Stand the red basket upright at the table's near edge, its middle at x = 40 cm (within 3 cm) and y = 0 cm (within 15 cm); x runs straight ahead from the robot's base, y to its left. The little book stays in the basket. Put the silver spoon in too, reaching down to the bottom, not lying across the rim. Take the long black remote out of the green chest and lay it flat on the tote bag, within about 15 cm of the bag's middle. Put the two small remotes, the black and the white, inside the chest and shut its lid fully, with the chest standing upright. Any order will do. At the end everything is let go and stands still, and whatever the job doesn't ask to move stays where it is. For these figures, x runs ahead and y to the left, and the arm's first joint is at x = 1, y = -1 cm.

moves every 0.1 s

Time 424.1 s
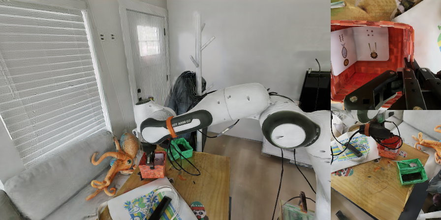C521 R475637407503600501494501400005e583553359

R501477498
R499466499
R497461500
R497462501
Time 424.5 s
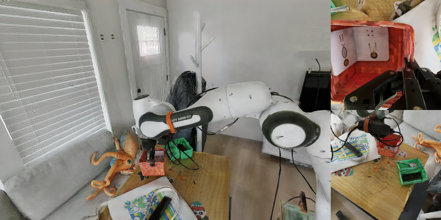C521 R476631407505600500494501400005e583553359

R498472500
R498481500
R499487500
R499490500
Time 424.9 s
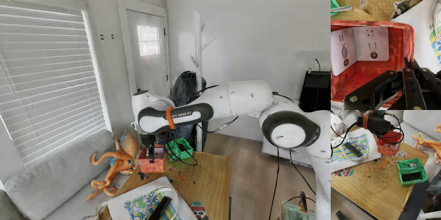C521 R476628407505600500494501400005e583553359

R499491500
R499491500
R499491500
R500493499
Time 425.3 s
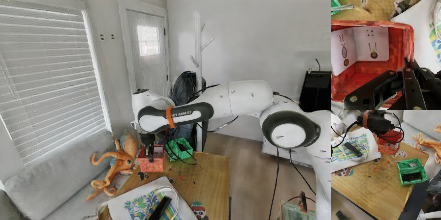C521 R475626407504600501494501400005e583553359

R501495499
R502498499
R502500499
R502502499
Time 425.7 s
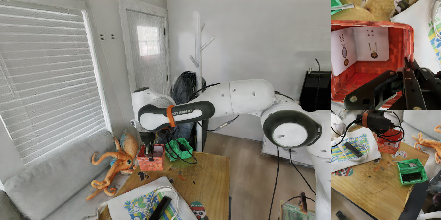C521 R475625407503600501494501400005e584552359

R502502499
R502502499
R502502500
hold
hold
